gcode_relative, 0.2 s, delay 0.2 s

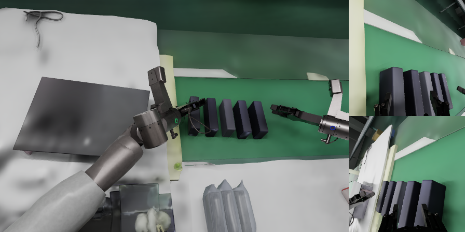R 530 -270 76, 58 70 -41, 17 -60 -78, 42. L 555 21 71, 61 -61 -50, -13 -70 71, 70. Camera 149 197 682, 50 -15 -85, -8 -99 13

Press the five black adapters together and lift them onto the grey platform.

T1 G91 G1 X0.0 Y0.0 Z-15.1 A0.0 B0.0 C0.0 S70.1
T2 G91 G1 X0.2 Y0.5 Z-15.9 A0.0 B-0.1 C0.1 S70.1
